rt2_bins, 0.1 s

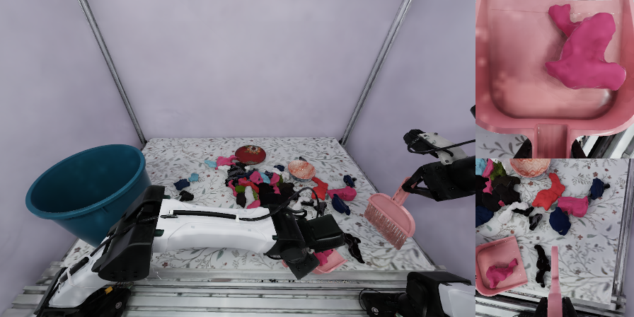R 175 -376 273, 48 10 -87, 20 -98 0, 8. L 112 -151 47, 21 -33 -92, -88 -48 -3, 26. Camera -92 8 579, 77 2 -64, 2 -100 -1

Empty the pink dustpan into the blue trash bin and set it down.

0 128 128 128 128 128 128 255 129 134 129 130 129 125 255
